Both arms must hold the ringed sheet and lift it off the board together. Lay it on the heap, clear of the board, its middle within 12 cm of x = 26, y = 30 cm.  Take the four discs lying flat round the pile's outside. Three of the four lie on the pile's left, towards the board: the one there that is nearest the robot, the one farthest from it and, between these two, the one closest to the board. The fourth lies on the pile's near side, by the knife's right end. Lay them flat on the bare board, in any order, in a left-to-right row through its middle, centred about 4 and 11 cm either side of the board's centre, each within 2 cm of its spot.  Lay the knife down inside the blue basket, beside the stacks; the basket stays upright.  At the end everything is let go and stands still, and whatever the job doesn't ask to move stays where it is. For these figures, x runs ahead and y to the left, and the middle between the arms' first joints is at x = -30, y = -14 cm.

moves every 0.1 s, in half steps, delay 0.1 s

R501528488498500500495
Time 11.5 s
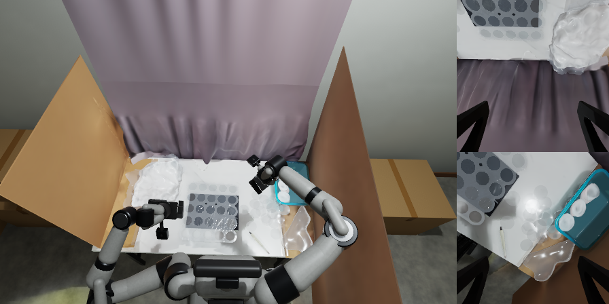C556 R545739374499597525579485560089e585672299 L447737346508583556400505507089e400735264

R502556478496498498495
R505574469494498499500
R507546483e487490491
R507542487498500500494e481482490
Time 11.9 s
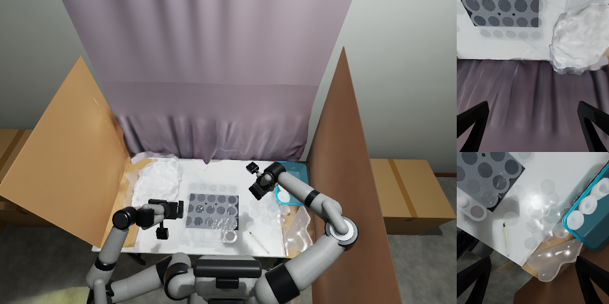C556 R545750369499598521578488561084e586673299 L447737346508583556400505507089e400735264

R501542488500500500494
R494556480500498500500
R500544482
R502548482496498498495e484494505
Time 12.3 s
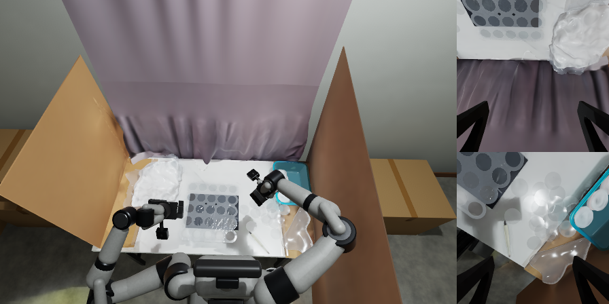C556 R546759365498598519578489561078e584672298 L447737346508583556400505507089e400735264

R502556482498498498495e481492508
R502566474496496498500
R497536488
R501544484496498498494
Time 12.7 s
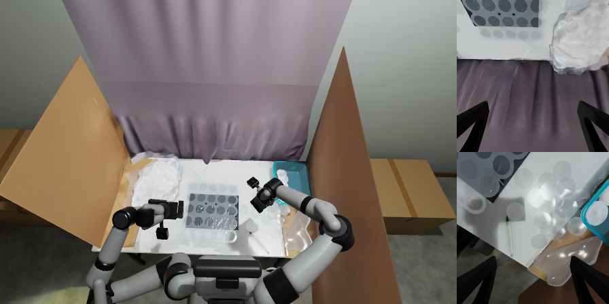C556 R547770361498599517578491562074e583673300 L447737346508583556400505507089e400735264

R502558482498500498494e484502520
R503574472496498498500e480506526
R502542482
R495534494500498500494
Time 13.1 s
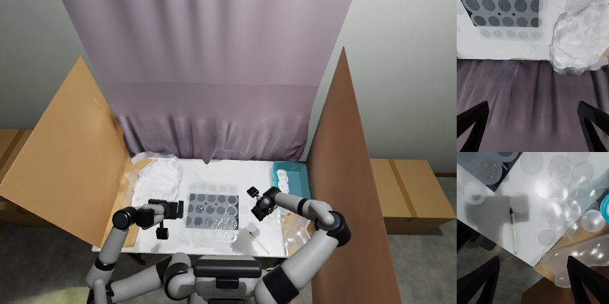C556 R548782355499599512578493563068e582675304 L447737346508583556400505507089e400735264

R501554484498498498494
R505574471494498499500
R506550479
R505544486498500498495
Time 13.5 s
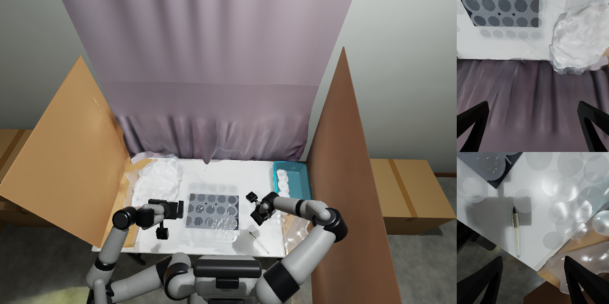C556 R547791351498600510577495564062e582679308 L447737346508583556400505507089e400735264

R505554486500498498495
R508574473496498496500
R506550479
R501546484498498498494
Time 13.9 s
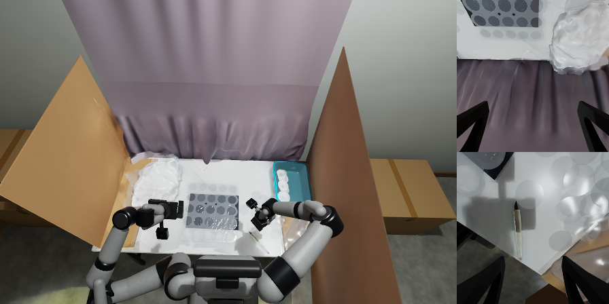C556 R548802347499600507577496564057e582685312 L447737346508583556400505507089e400735264

R503554484498498500494
R507574471
R506548477
R502546482498498498495
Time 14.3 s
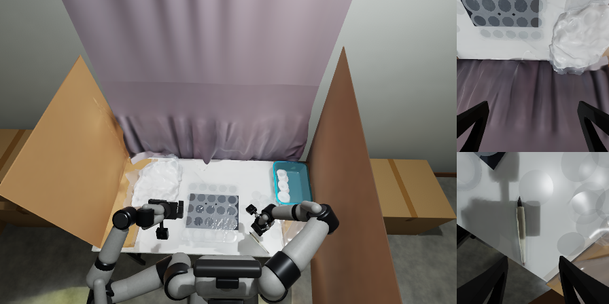C556 R549812343498600505577498564051e582692316 L447737346508583556400505507089e400735264

R503556484498498498495
R504568476496498498500
R504548478
R501536488498498498494
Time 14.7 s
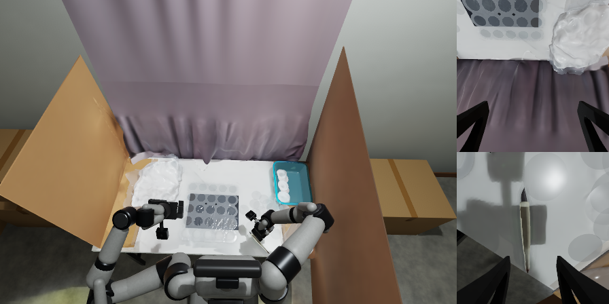C556 R550822339499600502576500565046e582699320 L447737346508583556400505507089e400735264

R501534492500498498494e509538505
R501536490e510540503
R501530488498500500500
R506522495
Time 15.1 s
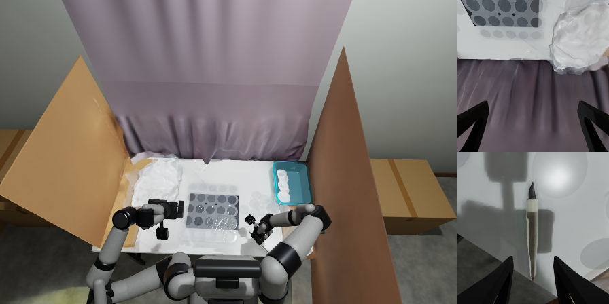C556 R550829336499600500576501565040e583706321 L447737346508583556400505507089e400735264

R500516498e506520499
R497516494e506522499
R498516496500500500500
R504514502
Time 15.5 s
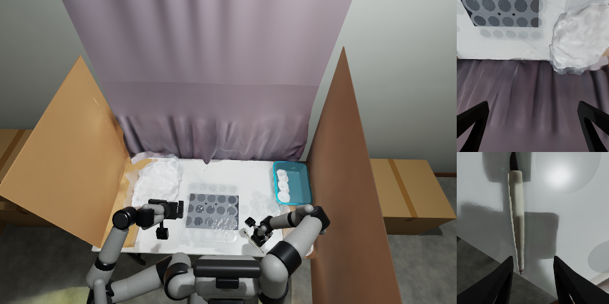C556 R550832334499600499575501566040e583709322 L447737346508583556400505507089e400735264

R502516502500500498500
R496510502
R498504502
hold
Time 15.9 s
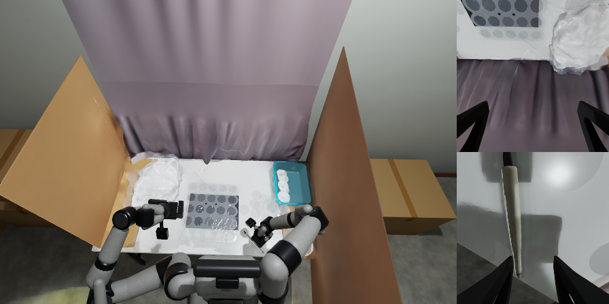C556 R551834334500600499576501565040e582710322 L447737346508583556400505507089e400735264

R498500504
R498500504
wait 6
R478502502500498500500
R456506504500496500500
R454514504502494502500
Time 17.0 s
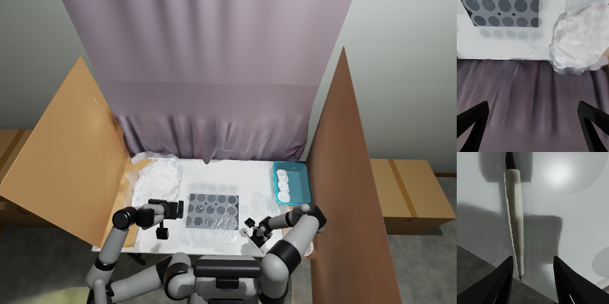C556 R548835333500600498576501565040e580711324 L447737346508583556400505507089e400735264

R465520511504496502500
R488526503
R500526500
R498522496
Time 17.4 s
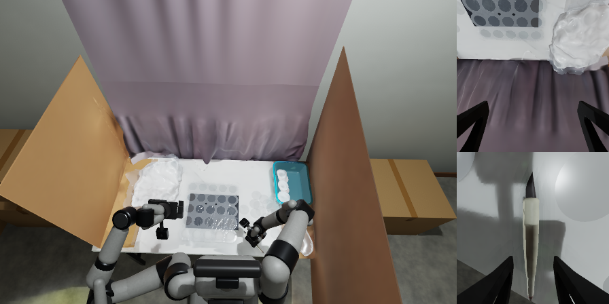C556 R543839335500600500574500567040e572712329 L447737346508583556400505507089e400735264

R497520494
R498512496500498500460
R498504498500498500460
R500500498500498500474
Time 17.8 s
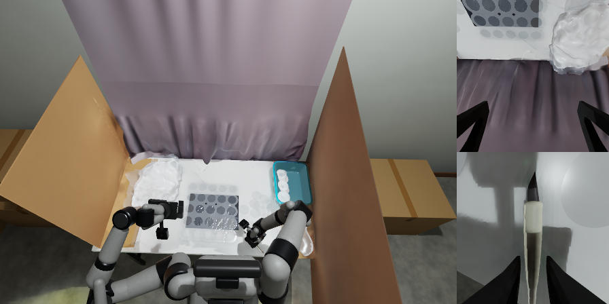C556 R543842335500600500574500567019e571715329 L447737346508583556400505507089e400735264

R502500500500500500487e508502497
R502500500500500500487
R502500500500500500487
R500488498
R500476500
R500452500
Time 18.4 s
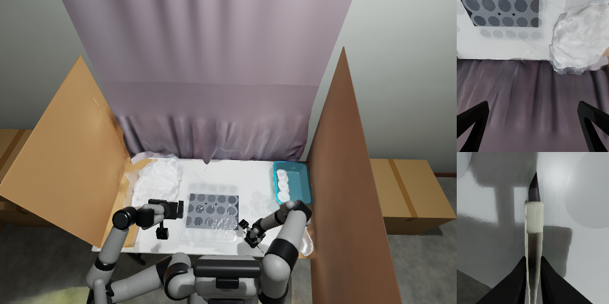C556 R542841334500600500574501568013e571714329 L447737346508583556400505507089e400735264

R504436504
R508454501
R508482503
R506498495
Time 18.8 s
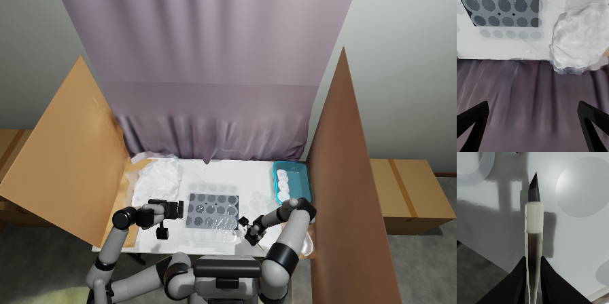C556 R542832336499600501573500568013e572706328 L447737346508583556400505507089e400735264

R506500495
R506500495
R506500495
R504500496
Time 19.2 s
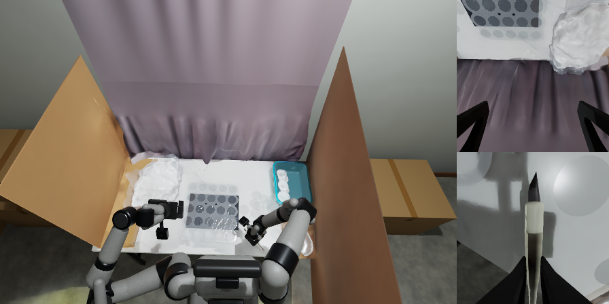C556 R542832335500600501574500568013e572706328 L447737346508583556400505507089e400735264

hold
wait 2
R520490518502494502490
R540480539505488506490
R555470553509484505490e539468470
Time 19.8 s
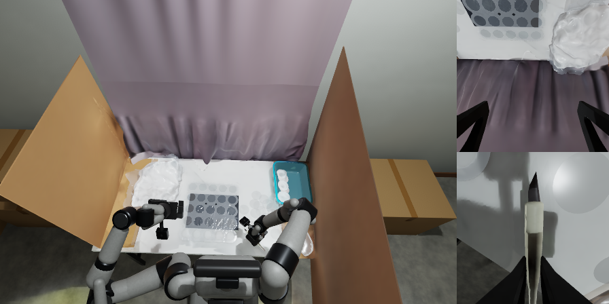C556 R544832336498600500572501569013e573705327 L447737346508583556400505507089e400735264

R538478543508490501490e540486472
R536480539508492503490
R536478539507486507490
R547470554509484507490
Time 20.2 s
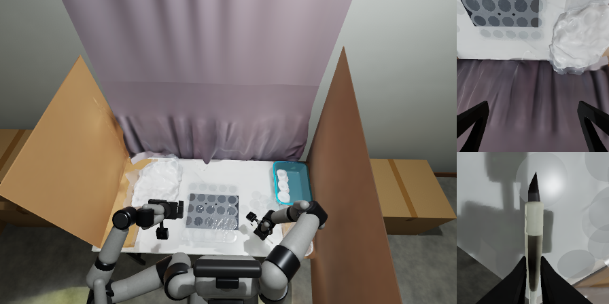C556 R553827343496600504565500576013e579700322 L447737346508583556400505507089e400735264

R540478545508492501490e533490471
R536480541508492503490e539498468
R536480539507488507490
R552476541507486505490
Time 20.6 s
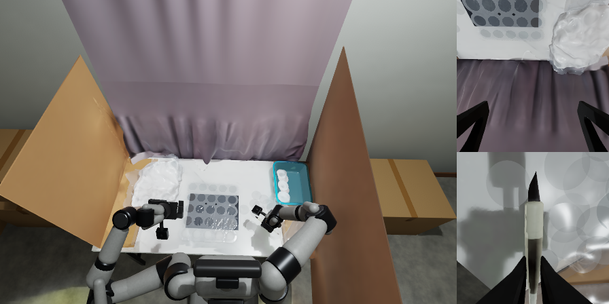C556 R561823352493599509559497581013e584697317 L447737346508583556400505507089e400735264

R538478539506490501490
R534476541508490503490e528498473
R540476543509484505490e533502469
R557474549509486505490
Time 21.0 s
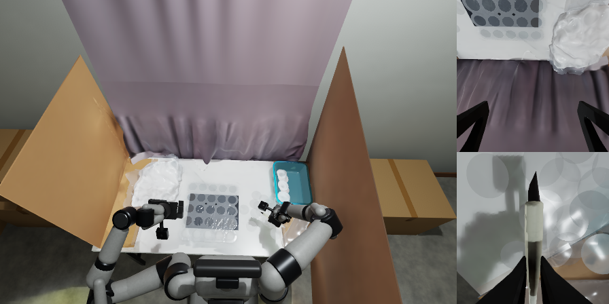C556 R569818360489599513551494586013e587695313 L447737346508583556400505507089e400735264

R559476547509484505490
R549474554509482507490
R538478547509484505490
R539480553508500503490e515512491
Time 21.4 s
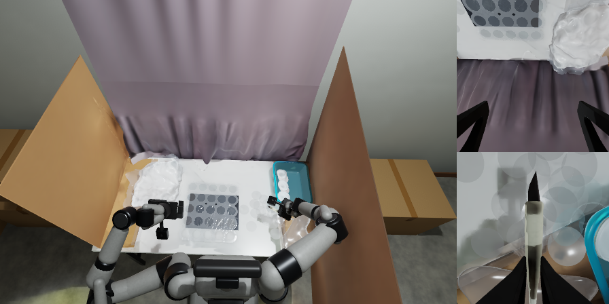C556 R580815368484597516542492591013e590694310 L447737346508583556400505507089e400735264

R539480557508514503490e516516495
R529490533504514504490
R534498525502522502490
R530496539504532504490
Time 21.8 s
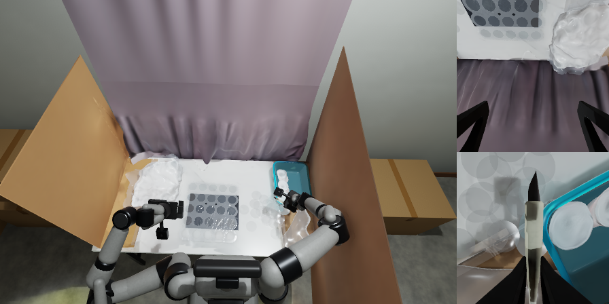C556 R587811377484596522548488587013e592696309 L447737346508583556400505507089e400735264

R531492555510538501490
R523496556510538501490
R517500553508536503490
R521502550508536503490
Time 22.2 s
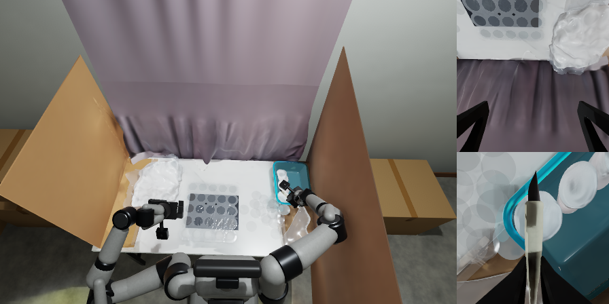C556 R593810386489595530570485570013e592699311 L447737346508583556400505507089e400735264

R523500550508536501490
R521500550508538501490
R519500551508538503490
R519502553508536503490
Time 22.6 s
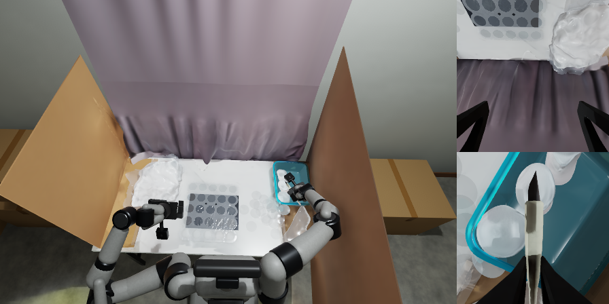C556 R599809395497593537586483548013e590704315 L447737346508583556400505507089e400735264

R523502550508536501490
R518502549508536501490
R516506547508536503490
R518512543506538503490
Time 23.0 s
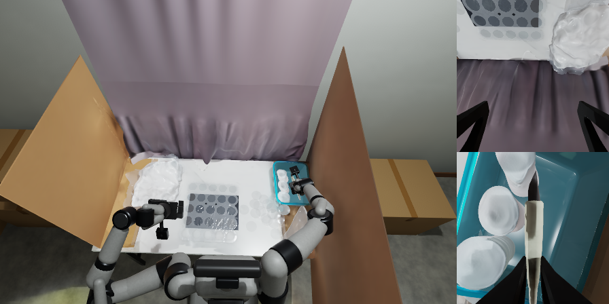C556 R604809405507591542596482523013e587710321 L447737346508583556400505507089e400735264

R517530529504526502490
R512544519502512502490
R511562507
R510570501
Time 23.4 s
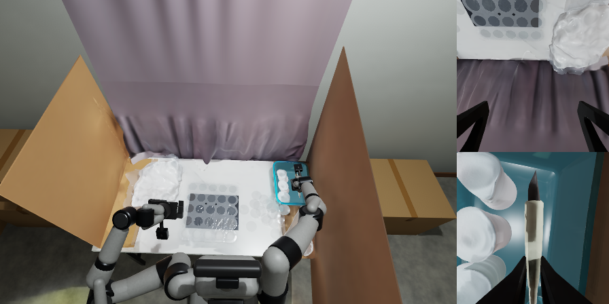C556 R610815410514589542598482506013e582718326 L447737346508583556400505507089e400735264

R506570497
R500562498
R496548502
R490528505
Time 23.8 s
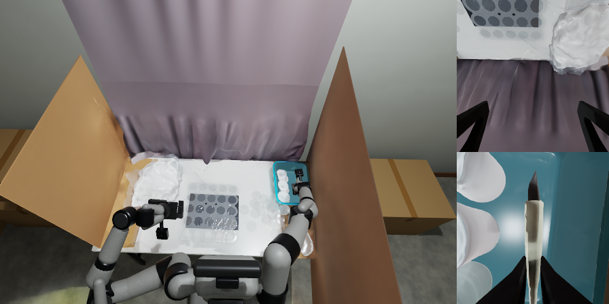C556 R614826409514590542598482506013e575727330 L447737346508583556400505507089e400735264

R490524503
R494522505
R496526500
R495526494
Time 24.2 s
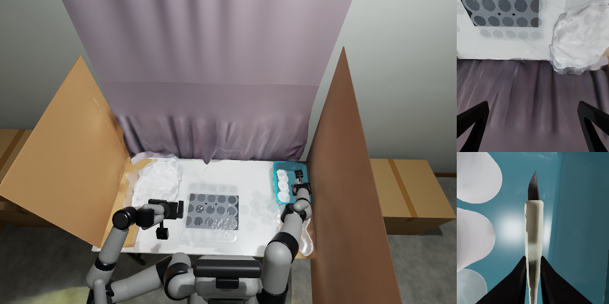C556 R614830410514589543598482506013e571731332 L447737346508583556400505507089e400735264

R499522494
R510518495
R509520493
R505524489
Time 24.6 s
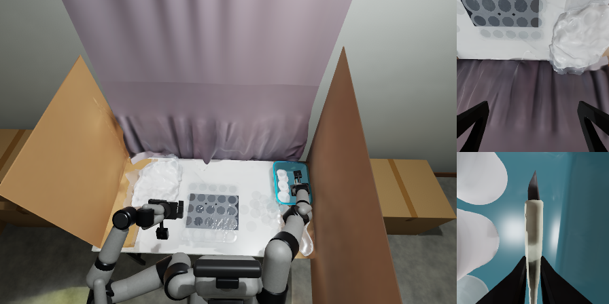C556 R613833411512589544598483507013e574734331 L447737346508583556400505507089e400735264

R505520488
R505518486
R501514488498502500514
R501514488498502498514
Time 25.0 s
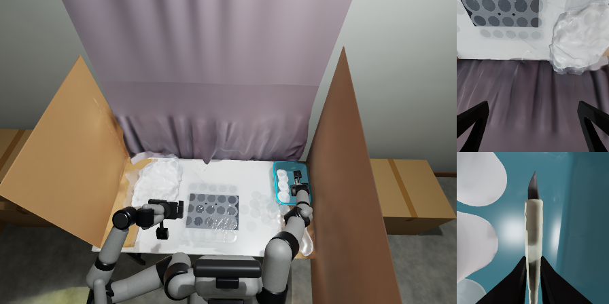C556 R613834411512589545598483507013e575735330 L447737346508583556400505507089e400735264

R503514488498502500512
R501506494
hold
hold
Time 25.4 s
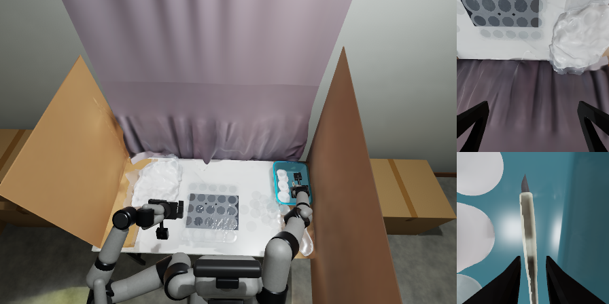C556 R614836409512590543598483506025e575736330 L447737346508583556400505507089e400735264

R498498504
hold
hold
hold
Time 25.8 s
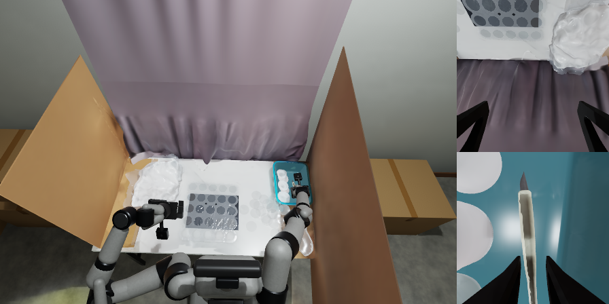C556 R614836408513590543598483506025e575736330 L447737346508583556400505507089e400735264

hold
R490480501
R494470501
R495446514
R492450521
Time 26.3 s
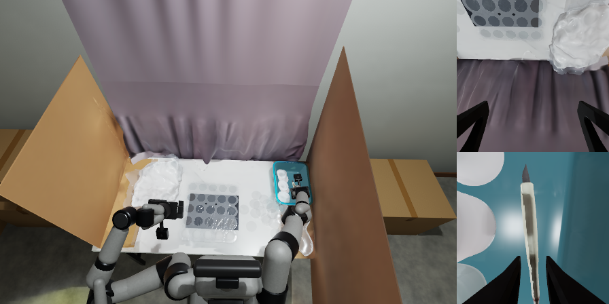C556 R613834407513590541598483506025e573733331 L447737346508583556400505507089e400735264

R491452513e537464483
R487442507e556450473
R498430496
R510426501
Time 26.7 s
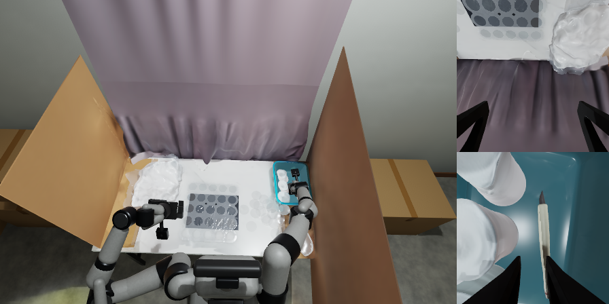C556 R607825410510590543599485508025e577725329 L447737346508583556400505507089e400735264

R494438499497492494500
R471456491491482495500
R456472484489472495500
R452484482489464493500
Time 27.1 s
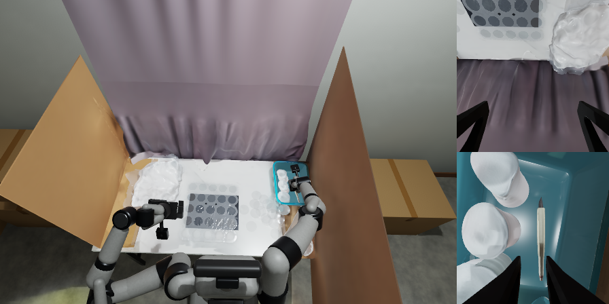C556 R604814409509591541597483516025e582716325 L447737346508583556400505507089e400735264

R454492478487462493500
R452494478487462493500
R448492481487462493500
R448492481488462495500
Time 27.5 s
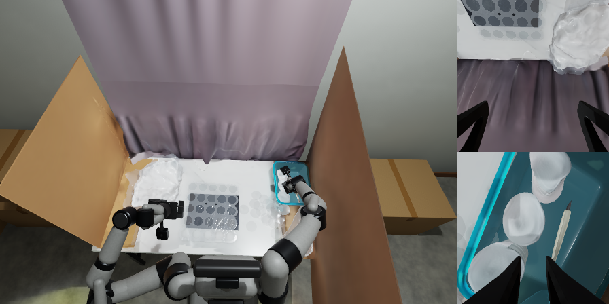C556 R594812405503593536589481542025e583710324 L447737346508583556400505507089e400735264

R448492481488462495500
R446494481487462493500
R440494483487462493500
R436494484488460495500
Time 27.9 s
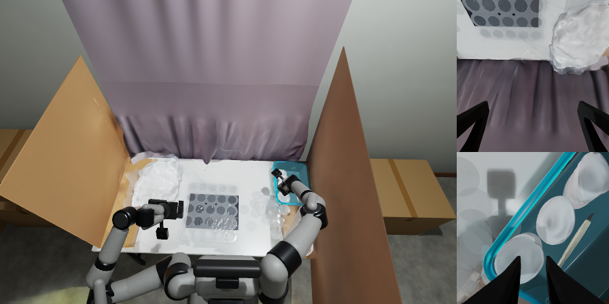C556 R585811401500596528574482565025e581706324 L447737346508583556400505507089e400735264

R440494481486460495500
R444494481487462493500
R442494481487462493500
R438494482488460495500
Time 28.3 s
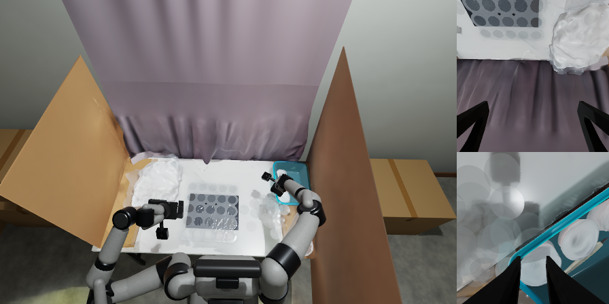C556 R574810397497598518554486583025e578702325 L447737346508583556400505507089e400735264

R442496481488460495500
R446498481488460495500
R448500479487462493500 L496524518496500500500
R452502478487464493500 L491548535490498503500
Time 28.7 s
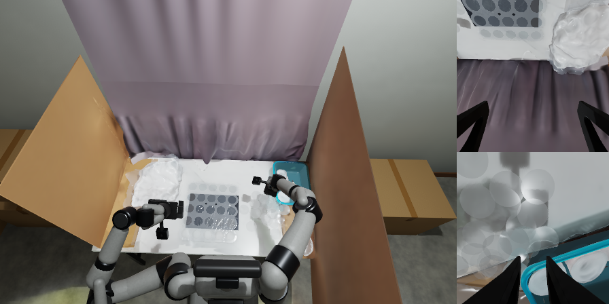C556 R563810394497600509529492595025e574699326 L447737347508583555400505507089e400735264

R466502485492474497500 L497540528492498503500
R470504483492474497500 L499536528492500503492
R468506479489470495500 L495550537490498503492
R472506482491476495500 L497542530492498501495
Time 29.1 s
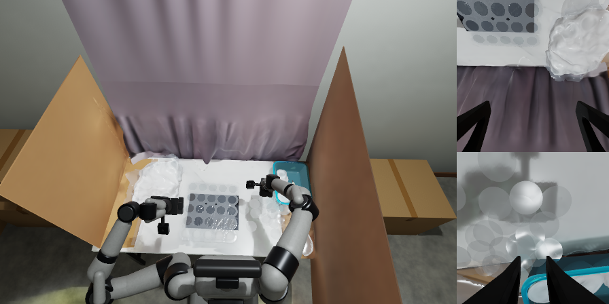C556 R556810391499600503510497599025e571698328 L445746353505586551400503505083e399733267

R466506483498474496500 L497538528494500501495
R470510479501468494500 L491548537492498501495
R476508482502474496500 L495542529490498503500
R470508485504472496500 L498540526490500503500
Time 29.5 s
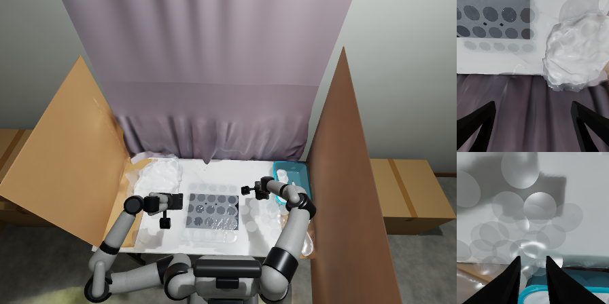C556 R550812387501600500491500600025e568697328 L443755360504589546400502504076e398731272

R472510484505466493500 L495552533490498503500
R476510484504476498500e504504500 L494542525492498501500
R474512484504474498500e506506499 L500544520492500501491
R476514482506470495500 L496556526490498503491
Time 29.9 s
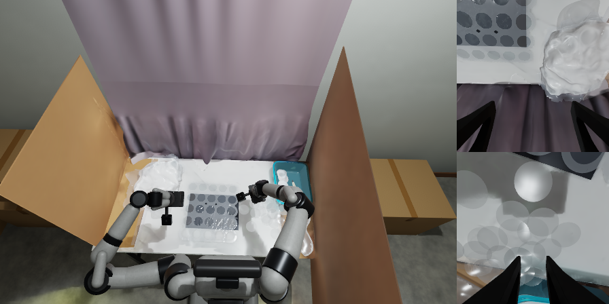C556 R545813384503600504471497596025e567697329 L442763365502591541400501503074e397729277

R486516481502478496500 L497546516492498503495
R480518478502474496505 L501546512494500501500
R472520478506466495505 L500556518492500501500e492480527
R478516480502476498500e504510502 L499548510492498501500e492480523
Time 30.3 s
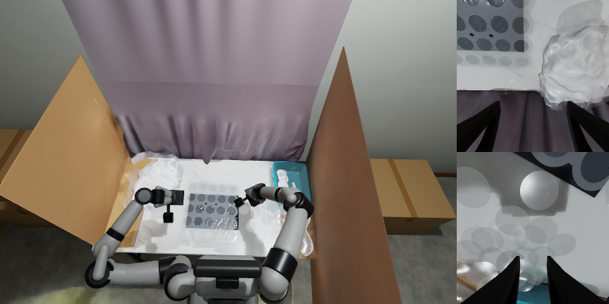C556 R542816381505600508455496589028e566697329 L441774369500594535400500501066e397727281

R478516480502474498500e508512501 L505528512502502502494
R478518480504468496500 L499528528508500499494
R490520477502478496500 L497544506
R482522476502476498500 L502554496494502501500
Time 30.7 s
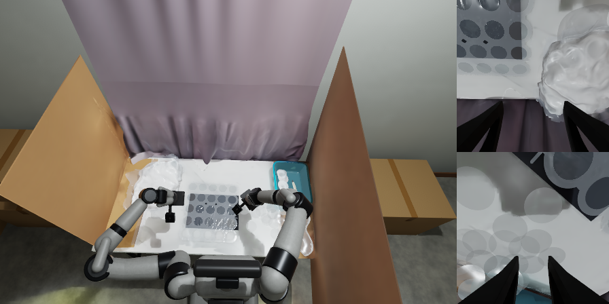C556 R538819378506599511439495579029e566698329 L441783371500594534400500501060e396725285

R472522476504468496500 L502560502
R478518478502474496500e506514501 L502552500
R474516480502474498500e510516501 L503556492494500499495e499490514
R480520476504472496500 L502562496496500500495e500486520
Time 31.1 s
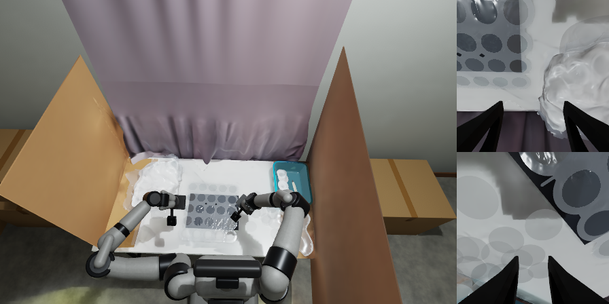C556 R532822375505599515424494565029e564700330 L441794371500595532400500501059e397725287

R492518479502478496500 L504542498
R480520476502476498500 L508540497
R472520478504468498500e498518504 L505560491498502500500
R478518480502474498500e508518501 L505558486e502484524
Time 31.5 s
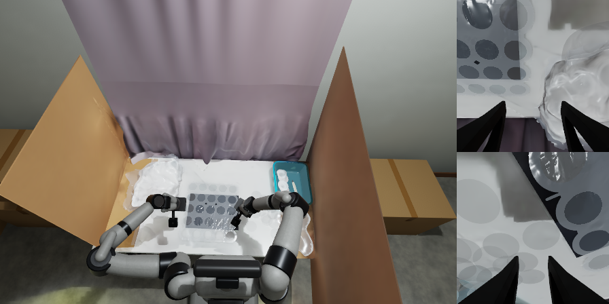C556 R530825372506598519414495551029e564702331 L442803371500595532400499502055e397723290

R480520474500476496505 L503558488494502499496e505478534
R482520476503470494505 L506552501
R484516477504476496500 L502540502
R478516478502476498500e506518501 L501554486e511486537
